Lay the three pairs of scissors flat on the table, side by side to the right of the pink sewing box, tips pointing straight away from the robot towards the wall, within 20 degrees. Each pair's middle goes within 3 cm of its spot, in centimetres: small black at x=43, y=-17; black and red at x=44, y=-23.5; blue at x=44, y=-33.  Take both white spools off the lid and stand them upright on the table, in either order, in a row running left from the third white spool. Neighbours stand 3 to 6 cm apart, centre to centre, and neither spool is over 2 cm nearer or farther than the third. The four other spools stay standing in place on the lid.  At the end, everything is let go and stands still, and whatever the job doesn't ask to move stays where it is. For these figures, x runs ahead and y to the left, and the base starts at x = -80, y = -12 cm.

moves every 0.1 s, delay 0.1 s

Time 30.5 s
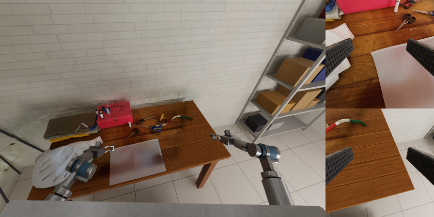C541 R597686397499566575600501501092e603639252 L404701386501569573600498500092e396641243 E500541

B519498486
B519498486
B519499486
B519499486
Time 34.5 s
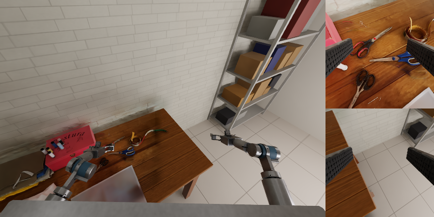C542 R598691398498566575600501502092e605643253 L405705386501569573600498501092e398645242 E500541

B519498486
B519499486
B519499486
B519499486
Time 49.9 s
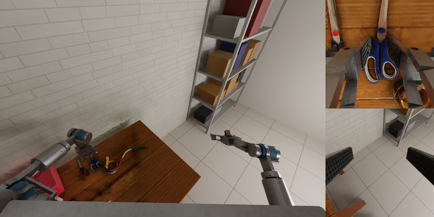C541 R600690399498566575600501502092e606643254 L375735373492599510575500566041e379625288 E500541

L499482497500497500500
L498482476500482499500
L497484456499467498500
L496490444498460498500
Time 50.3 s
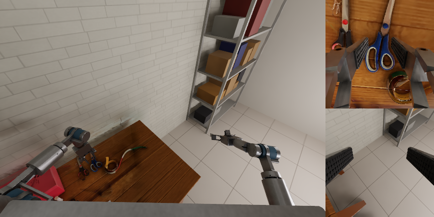C541 R600690399498566575600501502092e606643254 L375728364491599507554499584043e379630280 E500541

L495494440498457497500
L496497438499457497500
L496499438499455497500
L497501437500455497500e533519455
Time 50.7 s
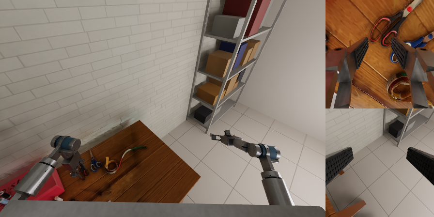C541 R600690399498566575600501502092e606643254 L372725338493600499486500599043e385639262 E500541

L497501437500456497500e538516455
L498501438501456497500
L497502439502455497500
L497504440501457497500
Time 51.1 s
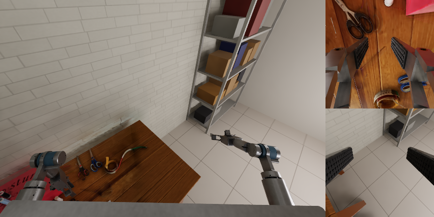C541 R600690399498566575600501502092e606643254 L370725312499600499425500567043e400644243 E500541

L497506442501458498500
L499509459502470499500
L500511473501482499500
L500506488500491500500
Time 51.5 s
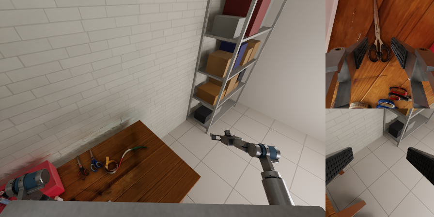C541 R600690399498566575600501502092e606643254 L369728294501600500403501525043e412644232 E500541

L500502497
hold
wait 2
L501503500
L502507500
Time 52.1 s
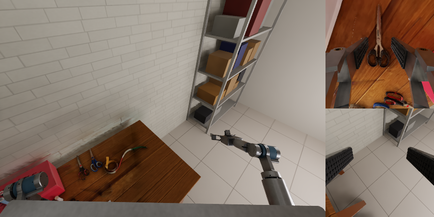C541 R600690399498566575600501502092e606643254 L369729293501600500403500523043e414643230 E500541

L502511500
L501513500e490500493
L500511500e488500492
L500509499
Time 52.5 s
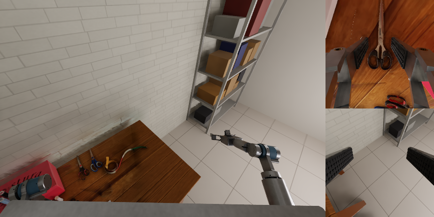C541 R600690399498566575600501502092e606643254 L370734293501600500403501523043e413643229 E500541

L500506500500501499496
L500503500
L500501500500500500479
L500501500500500500481e494500495
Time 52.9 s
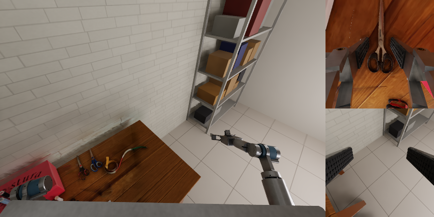C541 R600690399498566575600501502092e606643254 L370736293502600500403502524032e411643228 E500541

L500501500500500500478e493499494
L499500499500500500489
L500500499500500500484
L500500499500500500486
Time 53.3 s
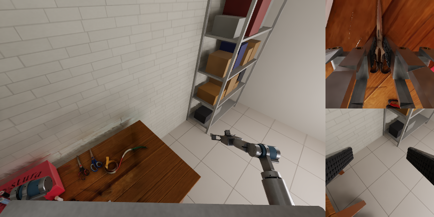C541 R600690399498566575600501502092e606643254 L370736293502600500403501524014e409643227 E500541

L500496500500500500486
L500491500500500500486
L500483500
L500476500
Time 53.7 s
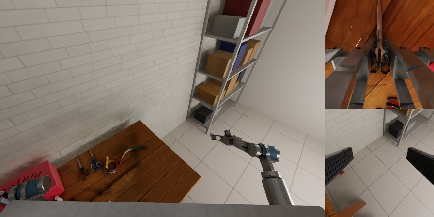C541 R600690399498566575600501502092e606643254 L370732293501600500403501524014e409643228 E500541

L500477500
L500481500
L500490500
L500498500
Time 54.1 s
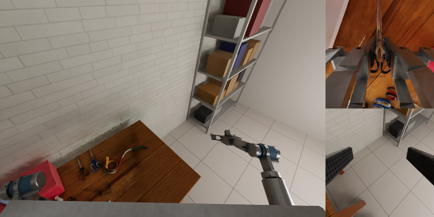C541 R600690399498566575600501502092e606643254 L370724293502600500403502524014e409643228 E500541

hold
hold
L504500510500508500490
L509499521500517500490
L515499538500528500490
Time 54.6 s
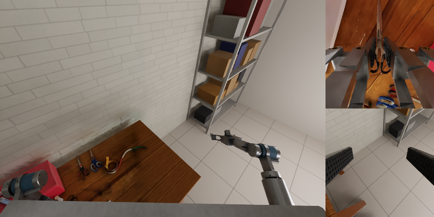C541 R600690399498566575600501502092e606643254 L372724298501600500407501536014e405644232 E500541

L520500550500537500490
L519499557500543501490
L517499559500546501490
L502499557501549500490e463490547
